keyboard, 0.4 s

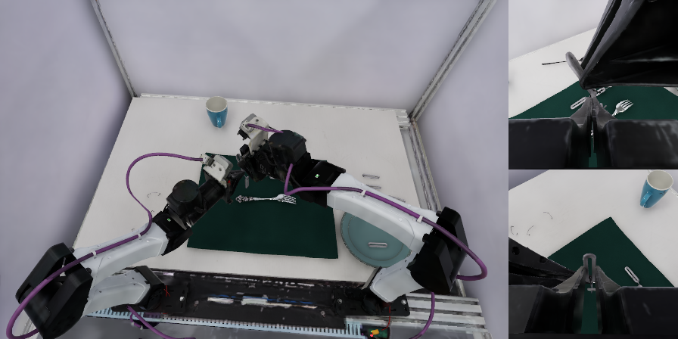R -22 664 459, -71 38 60, 65 0 76, 12. L -30 709 450, 65 2 76, 76 0 -65, 1. Camera 930, 1 84 55, 100 -1 0

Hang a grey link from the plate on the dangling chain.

R> a1 r2 w1 x7 L> a1 w1 z13
